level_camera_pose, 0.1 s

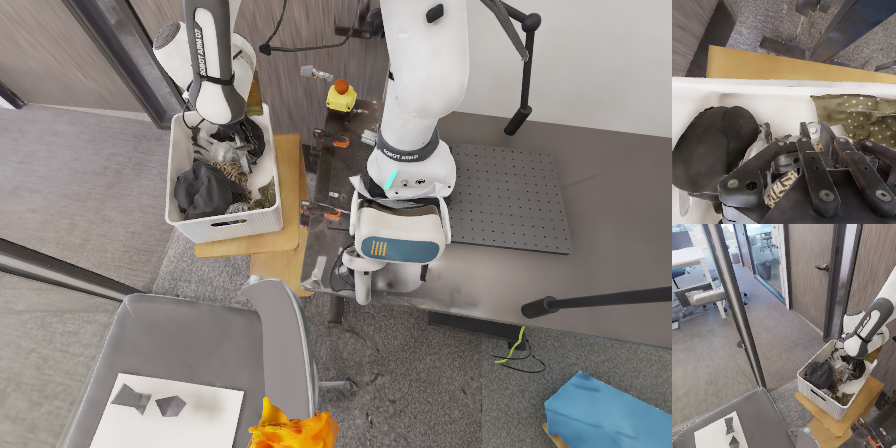R -235 729 555, 23 97 2, 19 -2 -98, 18. Camera 935, 0 92 40, 100 0 0
R441682389523597502519498402018

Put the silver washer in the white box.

R439697390523597504517500401000
